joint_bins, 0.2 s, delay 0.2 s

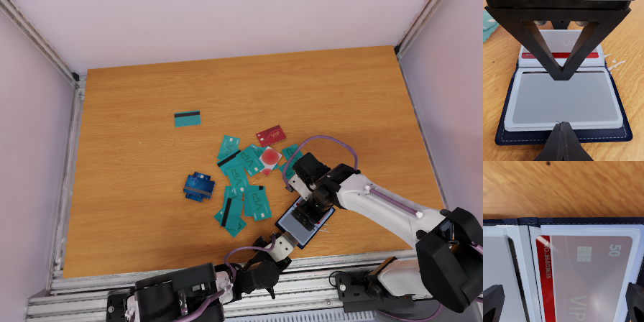R joints 31 92 51 -49 -3 -9, 210 -167 24, -5 3 -100, 65 -76 -6, 88. L joints -80 115 30 58 -27 -14, 142 -88 16, 57 -70 -42, -77 -63 1, 0. Camera 68 32 864, 34 -1 -94, -9 -100 -2

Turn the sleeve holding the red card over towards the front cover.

128 127 127 128 128 128 240 128 128 128 128 128 128 0
